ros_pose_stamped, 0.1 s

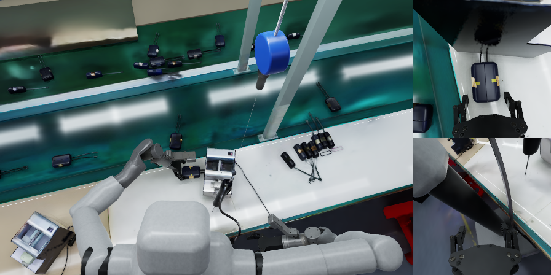R 100 -236 93, -8 91 -40, 85 -14 -50, 72. L 431 52 44, 5 -48 -87, -99 -11 0, 72. Camera -35 -43 1296, 46 0 -89, 4 -100 2
right_pose: {position: {x: 0.1003, y: -0.2363, z: 0.0928}, orientation: {x: -0.718, y: -0.431, z: -0.239, w: 0.491}}
right_gripper: {position: 0.0724}
left_pose: {position: {x: 0.4312, y: 0.0517, z: 0.0440}, orientation: {x: 0.721, y: -0.646, z: 0.186, w: 0.168}}
left_gripper: {position: 0.0724}

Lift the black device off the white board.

right_pose: {position: {x: 0.0963, y: -0.2302, z: 0.0938}, orientation: {x: -0.726, y: -0.417, z: -0.259, w: 0.481}}
left_pose: {position: {x: 0.4310, y: 0.0458, z: 0.0331}, orientation: {x: 0.721, y: -0.647, z: 0.184, w: 0.168}}
